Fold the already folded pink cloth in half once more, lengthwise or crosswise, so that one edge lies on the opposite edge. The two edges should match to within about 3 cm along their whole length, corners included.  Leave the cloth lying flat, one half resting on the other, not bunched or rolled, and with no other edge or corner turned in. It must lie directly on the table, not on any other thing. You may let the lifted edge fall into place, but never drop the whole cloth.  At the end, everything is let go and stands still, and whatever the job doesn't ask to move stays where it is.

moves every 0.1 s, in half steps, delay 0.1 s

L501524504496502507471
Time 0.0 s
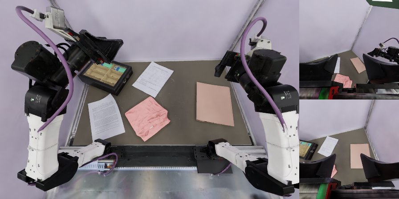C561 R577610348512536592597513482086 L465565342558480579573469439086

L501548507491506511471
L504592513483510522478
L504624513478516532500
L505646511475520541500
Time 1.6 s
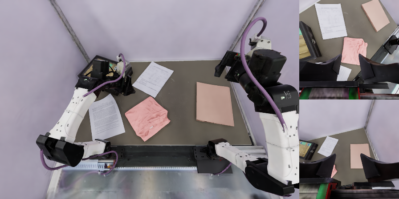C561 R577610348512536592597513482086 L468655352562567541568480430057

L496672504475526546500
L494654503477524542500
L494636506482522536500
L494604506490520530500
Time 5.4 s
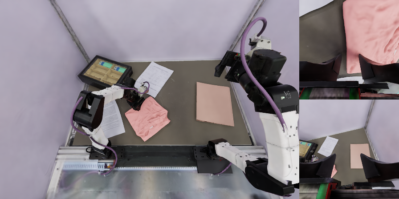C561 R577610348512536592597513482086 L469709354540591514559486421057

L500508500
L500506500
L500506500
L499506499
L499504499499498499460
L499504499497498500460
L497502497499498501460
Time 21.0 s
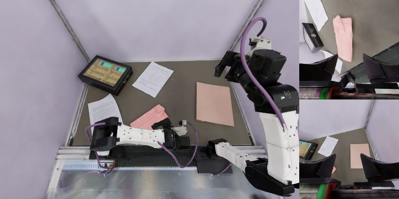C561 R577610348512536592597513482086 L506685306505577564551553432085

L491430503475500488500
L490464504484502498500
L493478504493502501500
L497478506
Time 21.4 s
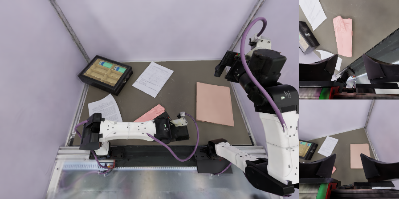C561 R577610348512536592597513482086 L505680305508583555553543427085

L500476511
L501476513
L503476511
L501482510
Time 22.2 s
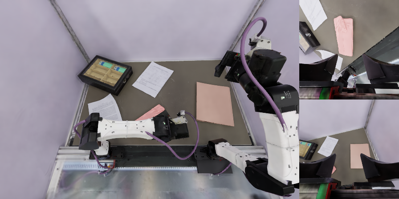C561 R577610348512536592597513482086 L505677306508583554553543427085

hold
hold
hold
hold
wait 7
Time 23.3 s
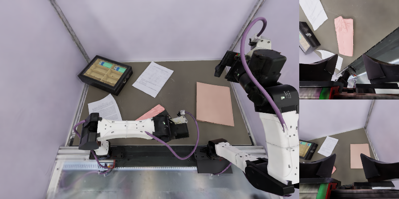C561 R577610348512536592597513482086 L505676306508583555553543427085

hold
hold
hold
hold
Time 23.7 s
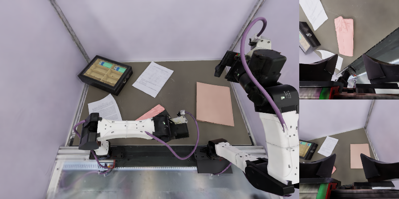C561 R577610348512536592597513482086 L505676306508583555553543427085

done
